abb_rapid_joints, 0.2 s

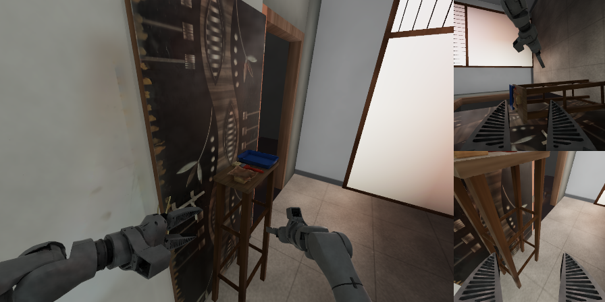R joints -67 0 0 -102 1 -55 0, 534 -225 -378, 77 2 -64, 0 -100 -2, 119. L joints 119 64 -22 -136 34 -8 -13, 333 125 -154, 71 -62 -34, -26 22 -94, 79. Base. Camera -112 24 266, 93 0 -37, 0 -100 0
T_ROB_R: MoveAbsJ [-66.7,0.1,0.4,-102.2,1.0,-55.3,0.4], vmax, fine, tool0;
T_ROB_R: g_MoveTo 119.2;
T_ROB_L: MoveAbsJ [118.8,64.3,-22.4,-136.1,33.7,-8.4,-12.7], vmax, fine, tool0;
T_ROB_L: g_MoveTo 78.6;
Set_base [0.0,0.0,0.0];

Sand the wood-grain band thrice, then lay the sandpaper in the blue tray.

T_ROB_R: g_MoveTo 118.9;
T_ROB_L: g_MoveTo 79.8;
Set_base [8.3,-5.7,0.2];
